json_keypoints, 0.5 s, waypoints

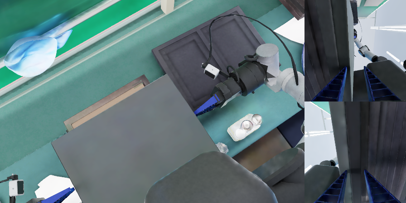R 265 -210 214, 4 100 -2, -1 -2 -100, 39. L 264 218 256, 8 -100 1, 0 1 100, 39. Camera 146 22 1124, 23 -15 -96, -53 -85 0
{"right": {"points": [259.4, -330.2, 216.1, 264.8, -209.8, 243.3, 264.4, -210.9, 184.3]}, "left": {"points": [254.4, 337.5, 254.7, 263.6, 218.2, 285.3, 263.6, 217.6, 226.6]}}

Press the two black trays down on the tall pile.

{"right": {"points": [259.7, -329.9, 216.2, 264.1, -209.6, 243.8, 263.8, -210.4, 185.2]}, "left": {"points": [253.8, 346.0, 249.8, 262.5, 226.6, 280.6, 262.4, 225.9, 221.8]}}
